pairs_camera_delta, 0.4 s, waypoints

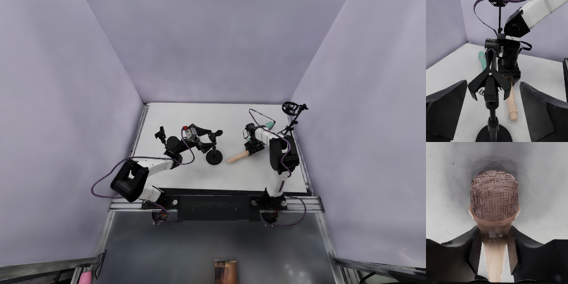R 243 69 1072, 21 43 88, 41 78 -48, 34. L -8 -26 846, 92 -40 0, 35 80 -49, 75. Camera 978, -1 -51 -86

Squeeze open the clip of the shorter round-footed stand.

R: position x=+0 y=-22 z=-36 rotation rx=+0.2 ry=+0.0 rz=+0.0 grip=-34 | L: position x=+7 y=-8 z=+2 rotation rx=-0.6 ry=-0.4 rz=-1.2 grip=+1
